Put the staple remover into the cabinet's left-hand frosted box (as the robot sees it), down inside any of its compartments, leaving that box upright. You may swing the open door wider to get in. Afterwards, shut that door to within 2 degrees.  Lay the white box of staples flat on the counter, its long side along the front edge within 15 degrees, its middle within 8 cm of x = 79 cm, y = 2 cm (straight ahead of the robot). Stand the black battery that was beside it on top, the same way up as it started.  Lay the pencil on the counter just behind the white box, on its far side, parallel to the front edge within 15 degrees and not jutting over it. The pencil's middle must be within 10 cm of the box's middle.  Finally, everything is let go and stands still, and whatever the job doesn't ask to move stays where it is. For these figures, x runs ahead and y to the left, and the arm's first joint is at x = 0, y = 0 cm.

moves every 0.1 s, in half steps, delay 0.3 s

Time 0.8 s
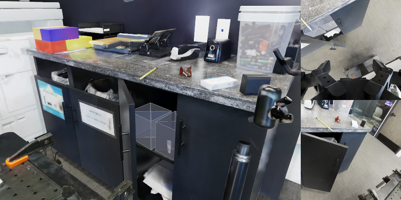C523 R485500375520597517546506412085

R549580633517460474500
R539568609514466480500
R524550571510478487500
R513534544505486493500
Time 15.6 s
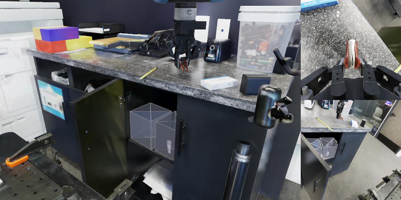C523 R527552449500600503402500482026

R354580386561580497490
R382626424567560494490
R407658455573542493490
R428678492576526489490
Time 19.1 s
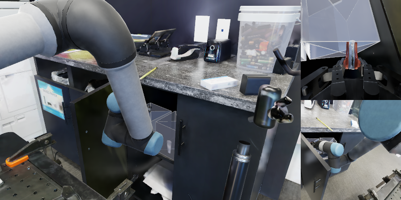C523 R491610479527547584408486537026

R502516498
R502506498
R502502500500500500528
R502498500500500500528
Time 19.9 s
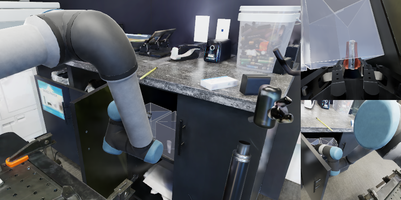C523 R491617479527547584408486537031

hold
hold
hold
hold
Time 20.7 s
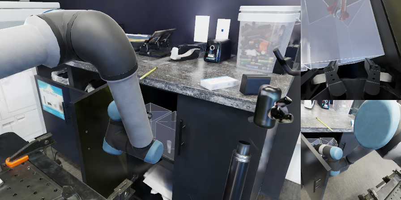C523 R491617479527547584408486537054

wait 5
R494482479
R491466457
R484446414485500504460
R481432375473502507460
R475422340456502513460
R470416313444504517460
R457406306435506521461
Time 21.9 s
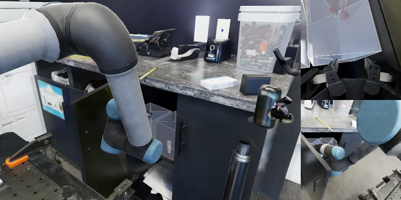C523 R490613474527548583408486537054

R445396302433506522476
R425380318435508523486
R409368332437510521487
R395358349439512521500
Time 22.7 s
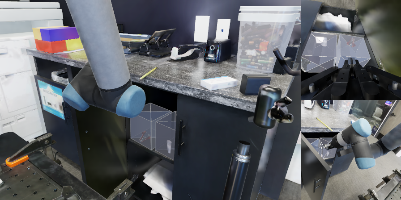C523 R478588435520584550412492548001

R314402452460514515499
R296434488468514512499
R285456517475514509499
R309506528481512506499
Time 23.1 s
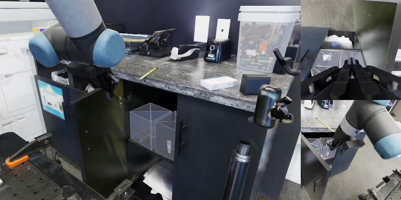C523 R461570422514594529416496554001

R337546529485510504499
R393578520492508503499
R443600507494504501499
R484586498
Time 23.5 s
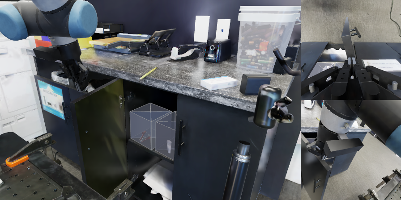C523 R437565422511598517419499559001

R513568489
R530544483
R541528479
R554518472502500498499
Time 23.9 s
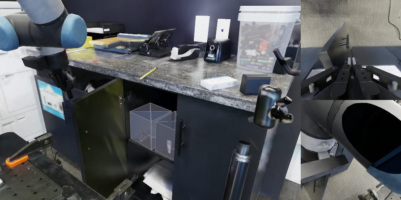C523 R428574423511598514421500561001

R562512469506500497499
R577510465511500493499
R589506464513500489499
R609504463518500486499
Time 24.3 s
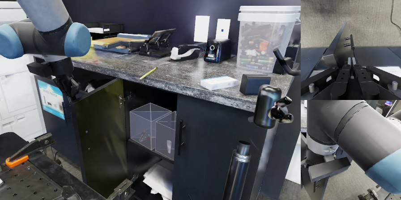C523 R432578421511598515421500561001

R625504462522500482499
R641504466524500481499
R650504471527500479499
R655506480527500479499
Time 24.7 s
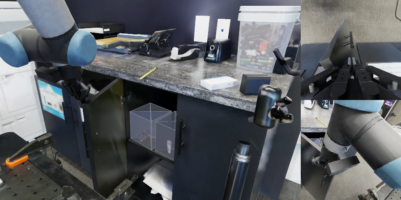C523 R443578417515597520421500561001

R656506488527500479499
R657506500527500479499
R656508510527500479499
R654508522527500479499
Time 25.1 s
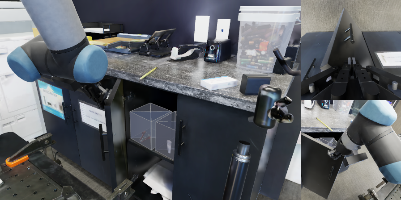C523 R460578414523592531421500561001

R653508534527500479499
R651508548527500479499
R648506558527500479499
R613506548520500484499
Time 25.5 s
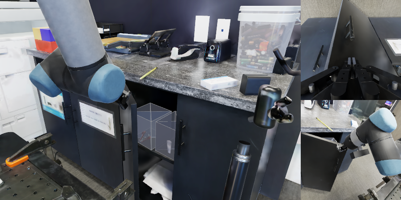C523 R479578415531586541421500561001

R579506533513500489499
R546506520509500495499
R523506511
R511506505
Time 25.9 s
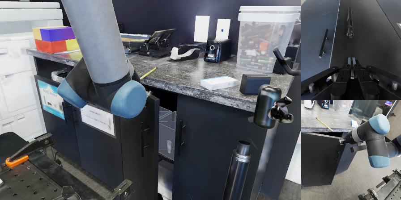C523 R495578421538578549421500561001

R506506503
R504506500
R502504500
hold
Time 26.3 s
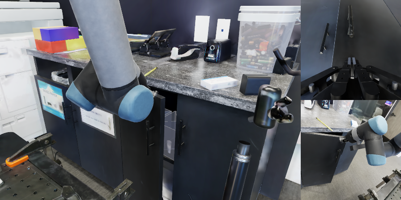C523 R499579423539576551421500561001

hold
hold
R526500519504500496499
R552500536509500491499
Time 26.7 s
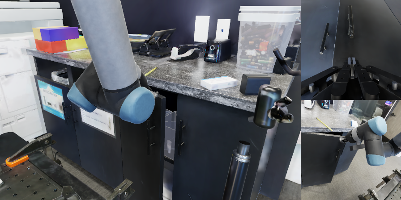C523 R500579423539576552421500561001

R563500544511500491499
R565500546511500489499
R557500543511500491499
R550498538509500491499
R544498535509500493499
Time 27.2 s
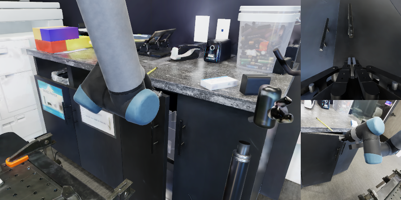C523 R504579426541574554421500561001

R540498535509500493499
R529500526507500495499
R520500518504500496499
R511500511
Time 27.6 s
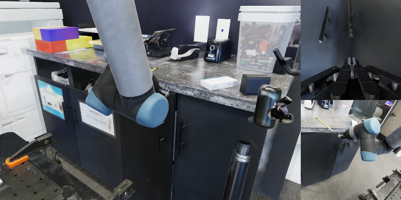C523 R511579431543570557421500561001

R505498505
hold
hold
hold
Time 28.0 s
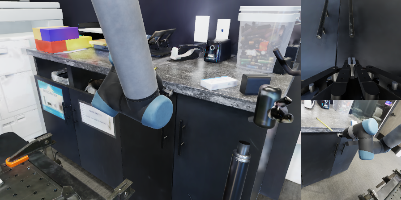C523 R514580433545568558421500561001

hold
R491488475
R482476450
R487434426493508511540
R494396411485514524540
R518352418473524541540
R536322430463532556540
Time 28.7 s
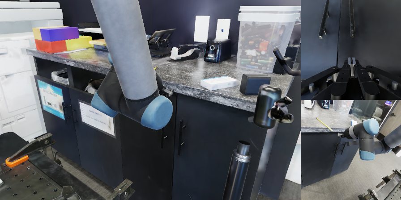C523 R513579431545568558421500561001

R575316446456542567540
R605316462449548573540
R647346479447552570535
R682370491444554568534
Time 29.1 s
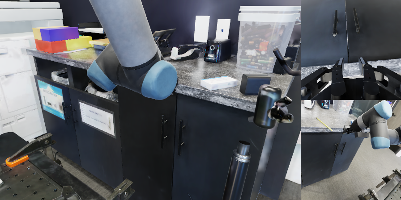C523 R515564423538579548426495567036

R703396502444552562520
R713418507447552558506
R688442508454544549500
R660460507461536540500
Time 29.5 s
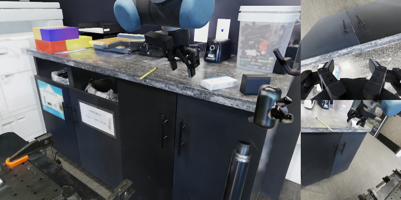C523 R529549420523594527441491580073

R606476503473524527500
R564488500484514516500
R532494498491508509500
R514498498496504504500
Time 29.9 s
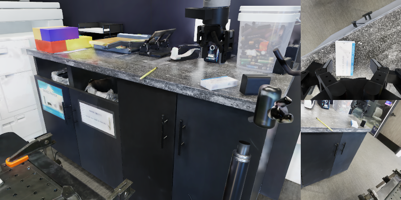C523 R551541422505600506457497590076

R506500497
R502502498
hold
hold
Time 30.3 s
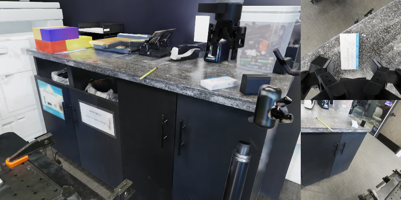C523 R557540422501600501462499592076

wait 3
R498524500
R498546498
R498576498
R498598498
R498600498
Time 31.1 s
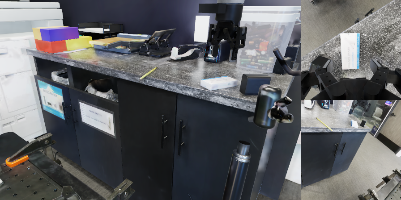C523 R558540422501600500462500593076

R498594496
R498582496
R498572498
R498552498
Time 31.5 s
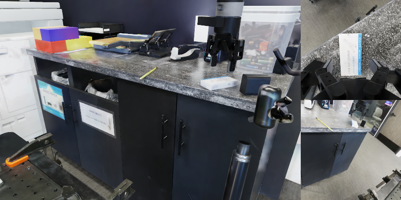C523 R558550422501600500462500593076

R498534498
R498520498
R498512498
R498508498500498502460
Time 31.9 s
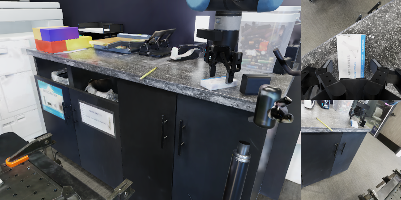C523 R558558422501600500462500593076

R498504500500498500460
R498500500500500500460
R500498500500500500460
R500496500500500500460
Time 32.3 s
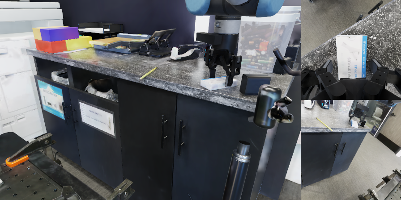C523 R557561421501600500462500592076

R500496500500500500460
R500496500500500500460
R500496500500500500460
R500496500
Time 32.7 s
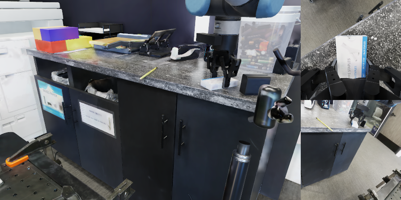C523 R557561421500600500462500592051

R500496500
R500496500
R500496500
R500496500
R500496502
R500496502
R500496502
R500496500
R500496500
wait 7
R500474504500504500490
R497450506500506500490
R477444523500536500490
R457444541500564500490
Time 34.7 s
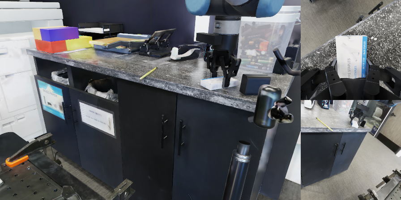C523 R557561421500600500462500592051

R437456559500596500490
R421468571500616500490
R412476578500630500490
R408482582500636498490
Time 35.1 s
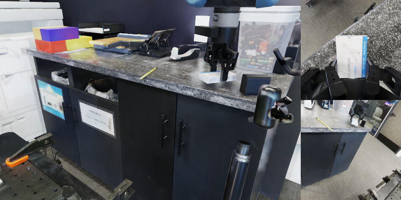C523 R555555423500600500473500596051

R417500575500624498490
R426516568500610498490
R448532548500578500490
R466546532500550500490
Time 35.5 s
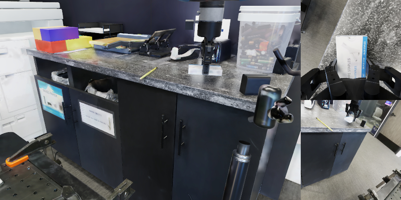C523 R545552432500600500524500597051

R480552518500528500490
R489556509500514500490
R494546503500506502490
R496536502
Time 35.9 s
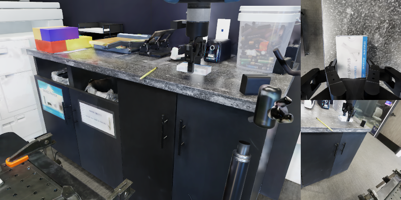C523 R538554438501600500558499582051

R496528500
R496522500
R496520500498500502523
R496518500498500502523
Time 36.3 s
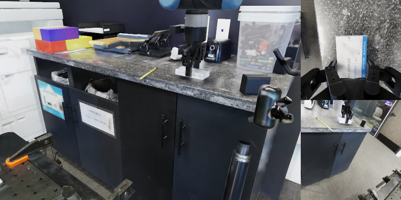C523 R538557439501600501561499579051

R496516500498500500523
R498512500498500500523
R498506500498500500517
hold
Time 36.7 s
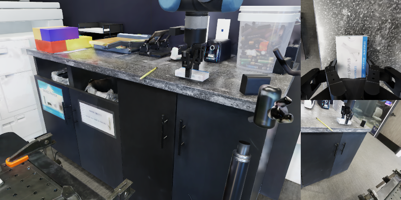C523 R537559439500600500561500579054

hold
hold
R502496500
R502494500
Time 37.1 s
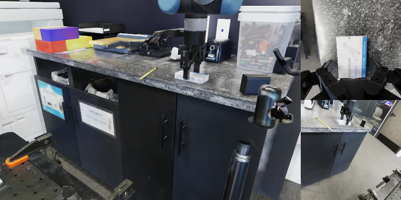C523 R537560439500600499561500579074

R502494500
R502496500
R502496500
R502496500
R502496500
R502496500
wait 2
R502470500
R500444500
R483414510502476500468
R466392518502454500468
R440408533502418500468
R418430545500390500469
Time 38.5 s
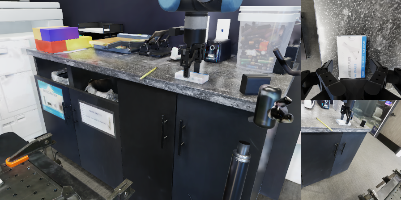C523 R537558439500600499561501579074

R401456553500370500484
R392474558500358500500
R388486559500352500500
R384492561500348500500
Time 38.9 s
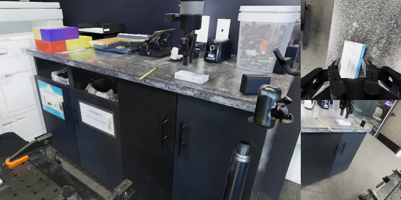C523 R532547442500600500536500593043

R382498561500348500500
R382500561500346500500
R389500555500356500500
R395500552500364500500
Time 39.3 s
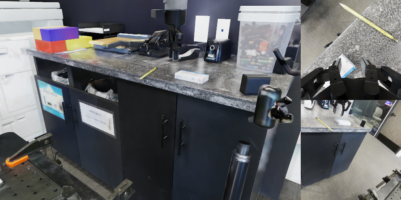C523 R519544450501600500477500597042

R412500542500388500500
R427500536498408500500
R449500524498438500500
R466502516500462500500
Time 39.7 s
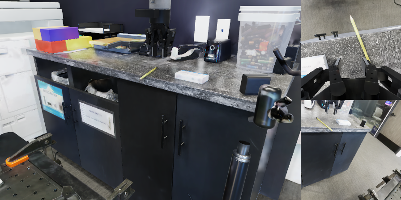C523 R506544456500600501425500567042

R481504508500478500500
R489506505500490500500
R492506501
R494506501
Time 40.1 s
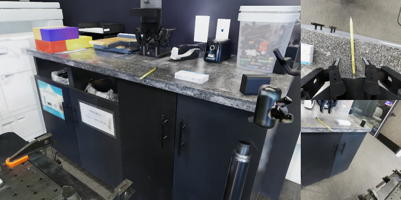C523 R500543460500600501409500541042

R494506499
R496506500
R498504500
hold
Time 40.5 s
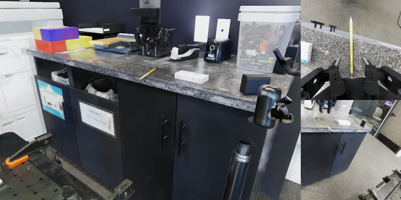C523 R499543460500600501408500538042

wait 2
R499530492
R498556486
R498578486
R499592488
R501590492
